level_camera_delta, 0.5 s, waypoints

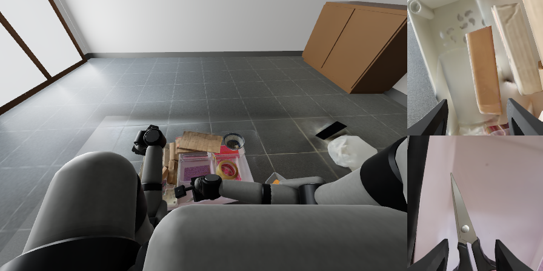R -36 681 263, -18 98 2, -27 -7 96, 40. L -264 563 425, -5 94 33, 97 12 -20, 49. Base. Camera 894, -1 72 69, 100 1 0

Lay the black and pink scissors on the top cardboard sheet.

R500501500501500500460 L480449483503529500501 B500500500
